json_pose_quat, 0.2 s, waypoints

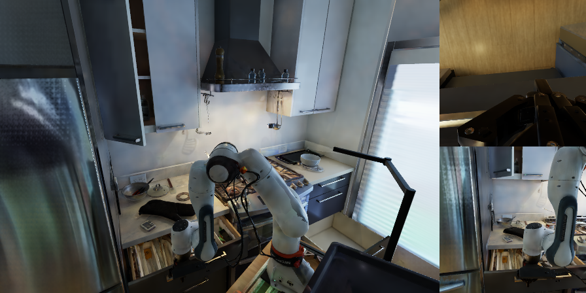R 379 270 -92, 7 -1 -100, 43 90 2, 0. Camera -274 707 870, 64 -70 -33, -74 -68 0
{"arm": {"position": [0.379, 0.270, -0.092], "rotation": [0.036, 0.222, 0.974, 0.002], "gripper": 0.000}}

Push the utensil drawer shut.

{"arm": {"position": [0.454, 0.240, -0.089], "rotation": [0.090, 0.243, 0.966, 0.020]}}
